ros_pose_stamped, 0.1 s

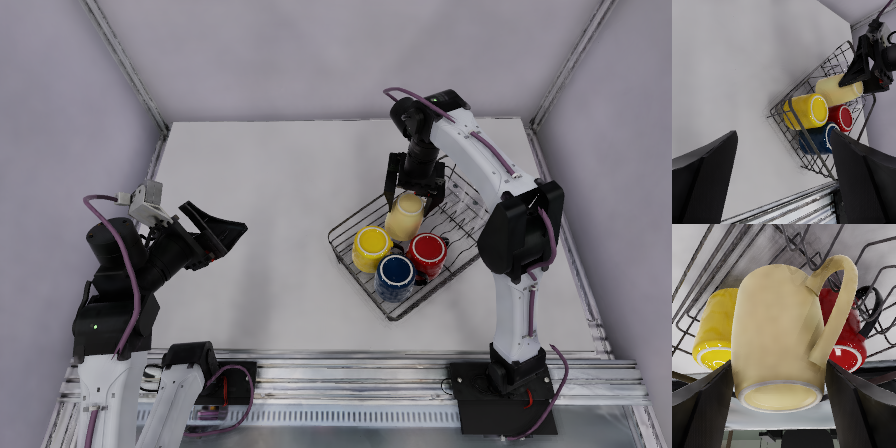R 336 -125 161, -1 4 -100, -17 -98 -4, 70. L 210 226 279, 85 -40 -34, -8 -74 67, 73. Camera -113 13 858, 50 3 -86, 1 -100 -3
right_pose: {position: {x: 0.3357, y: -0.1250, z: 0.1610}, orientation: {x: -0.996, y: 0.087, z: 0.007, w: 0.021}}
right_gripper: {position: 0.0704}
left_pose: {position: {x: 0.2105, y: 0.2256, z: 0.2791}, orientation: {x: 0.805, y: 0.143, z: 0.471, w: 0.331}}
left_gripper: {position: 0.0735}

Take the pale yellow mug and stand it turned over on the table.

right_pose: {position: {x: 0.3241, y: -0.1169, z: 0.2139}, orientation: {x: -0.987, y: 0.084, z: -0.035, w: 0.130}}
right_gripper: {position: 0.0296}
left_pose: {position: {x: 0.2173, y: 0.2012, z: 0.2813}, orientation: {x: 0.788, y: 0.135, z: 0.427, w: 0.423}}
left_gripper: {position: 0.0659}
